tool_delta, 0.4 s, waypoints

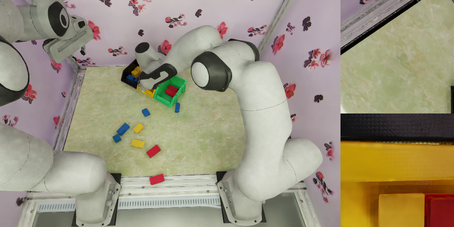R -98 808 694, 9 99 14, 54 -17 83, 41. L -399 538 607, 0 100 -1, 54 1 84, 37. Camera 851, 0 86 51, 100 0 0

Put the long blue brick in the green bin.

R498504457500500495499 L500500500500500500501
